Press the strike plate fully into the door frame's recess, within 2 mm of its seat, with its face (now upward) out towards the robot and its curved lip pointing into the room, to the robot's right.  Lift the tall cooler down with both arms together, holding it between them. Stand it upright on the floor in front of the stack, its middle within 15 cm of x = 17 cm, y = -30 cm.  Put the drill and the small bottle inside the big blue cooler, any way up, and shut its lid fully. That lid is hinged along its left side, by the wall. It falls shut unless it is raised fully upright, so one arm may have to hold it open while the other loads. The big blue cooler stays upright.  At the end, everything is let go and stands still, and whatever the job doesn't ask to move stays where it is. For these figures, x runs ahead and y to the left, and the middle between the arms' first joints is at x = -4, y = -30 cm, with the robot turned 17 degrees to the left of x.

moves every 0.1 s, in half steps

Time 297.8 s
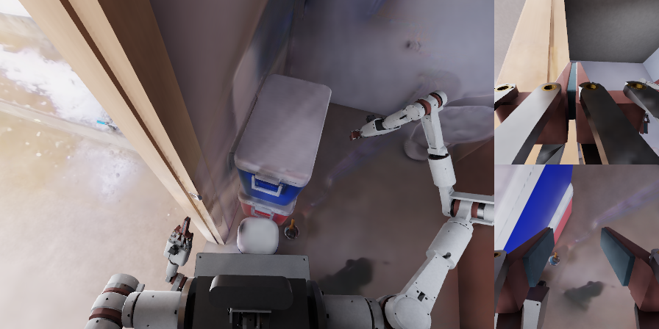C562 R609717393494593536599500517049e661693313 L449704306532418547588507453000e403774183

L440504482498498484500e509474467
L479502494e502490486
hold
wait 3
L500500500500500500540
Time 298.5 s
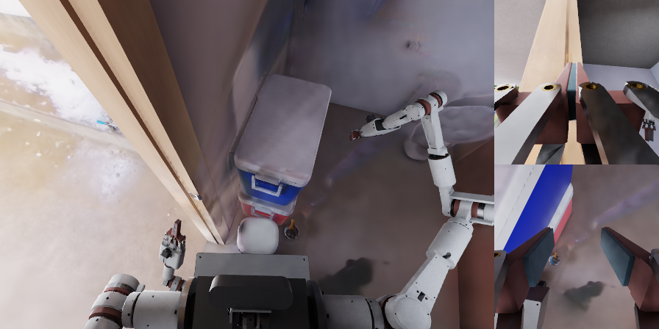C562 R609717393494593536599500517049e661693313 L444704304528417548589503454004e404771179

L500500500500500500540
L500500500500500500540
L500500500499500501540
L500500500500500500537
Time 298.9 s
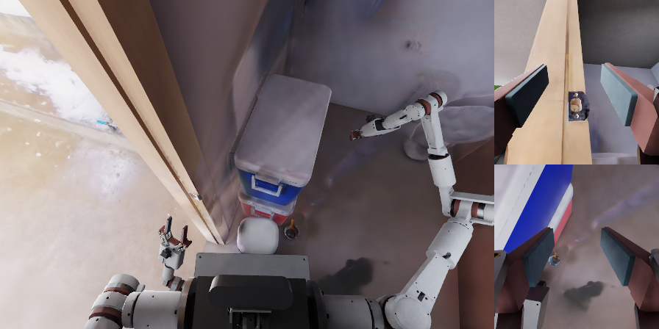C562 R609717393494593536599500517049e661693313 L444704304527417549589503454061e404771179

L500500500500500500524
L500500500500500500509
hold
hold
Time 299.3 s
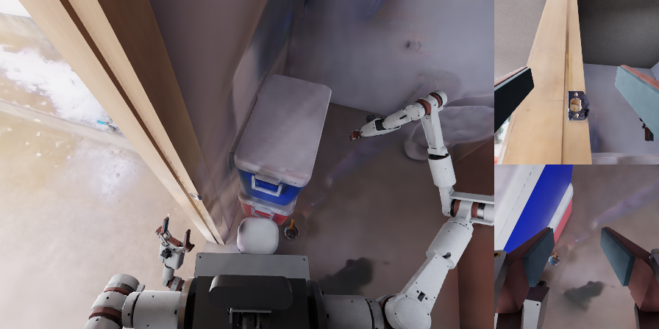C562 R609717393494593536599500517049e661693313 L444704304527417549589503454078e404771179

hold
hold
hold
hold
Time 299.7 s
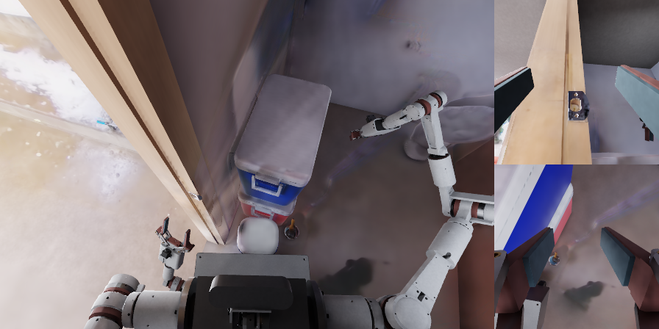C562 R609717393494593536599500517049e661693313 L444704304527417549589503454078e404771179

hold
hold
hold
hold
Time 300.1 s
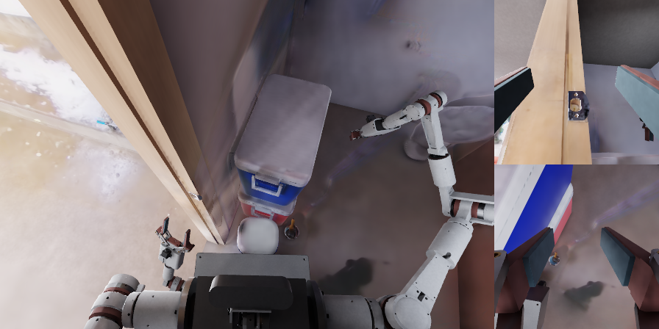C562 R609717393494593536599500517049e661693313 L444704304527417549589503454078e404771179

hold
hold
hold
hold
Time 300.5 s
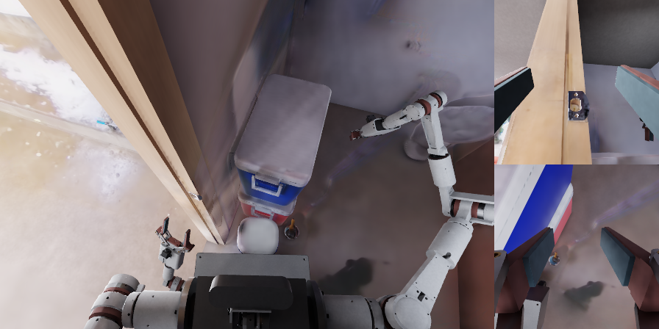C562 R609717393494593536599500517049e661693313 L444704304527417549589503454078e404771179

done
